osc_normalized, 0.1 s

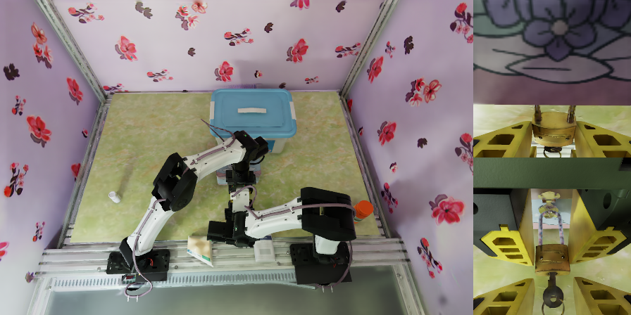R 182 -43 62, 83 -6 -55, -3 -100 6, 26. L 215 -43 55, -29 1 -96, 0 -100 0, 28. Camera -149 1 935, 51 -4 -86, -5 -100 2

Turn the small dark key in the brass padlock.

[-0.009, -0.001, -0.010, 0.000, 0.000, 0.000, 0.53, 0.006, -0.002, -0.001, -0.002, 0.006, -0.006, 1.00]
